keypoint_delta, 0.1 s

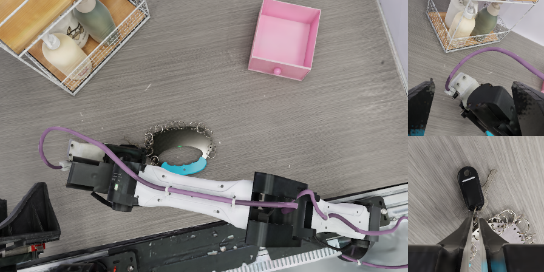R -163 717 81, -27 86 44, 26 -37 89, 10. L -273 436 -21, -25 14 96, 85 -44 29, 85. Camera 745, 1 99 17, 100 -1 0

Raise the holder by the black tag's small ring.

R499506501503498505500502497 L500500500
